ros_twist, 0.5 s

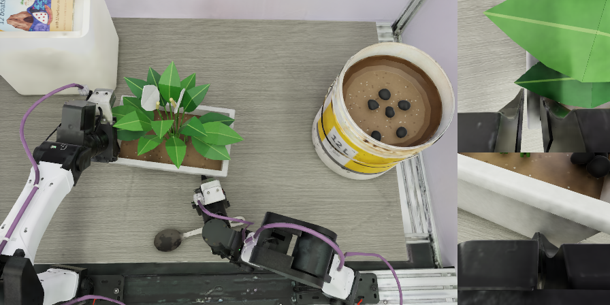R 265 17 44, 96 27 -12, 28 -96 6, 0. L 327 235 106, 52 -18 -84, -13 -98 13, 14. Camera 3 0 1054, 31 -4 -95, -1 -100 4

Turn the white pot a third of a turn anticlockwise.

right_twist: {linear: {x: 0.021, y: -0.022, z: 0.000}, angular: {x: 0.00, y: 0.01, z: 0.13}}
right_gripper: {position: 0.000}
left_twist: {linear: {x: -0.047, y: -0.012, z: -0.001}, angular: {x: -0.03, y: 0.06, z: 0.31}}
left_gripper: {position: 0.000}
